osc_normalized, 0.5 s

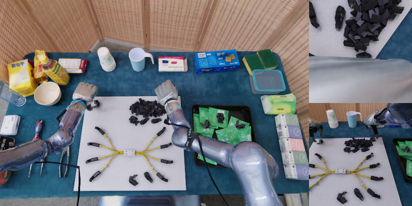R 547 -83 61, 0 0 -100, 86 51 0, 66, tips -27 79 130, -38 136 140, -48 81 99, -53 75 77, -67 75 62. L 541 261 46, 0 0 -100, 98 -19 0, 57, tips 0 82 130, 15 130 149, 21 86 90, 34 80 75, 51 84 68. Camera 222 -29 840, 37 1 -93, 1 -100 0

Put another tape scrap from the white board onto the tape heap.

[-0.113, -0.344, 0.050, 0.001, 0.001, 0.041, -0.45, 0.000, 0.000, 0.000, 0.000, 0.000, 0.000, 0.000, 0.000, 0.000, 0.000, 0.000, 0.000, 0.000, 0.000, 0.000, -0.001, -0.001, -0.154, -0.002, 0.002, -0.006, -0.10, 0.000, 0.000, 0.000, 0.000, 0.000, 0.000, 0.000, 0.000, 0.000, 0.000, 0.000, 0.000, 0.000, 0.000, 0.000]
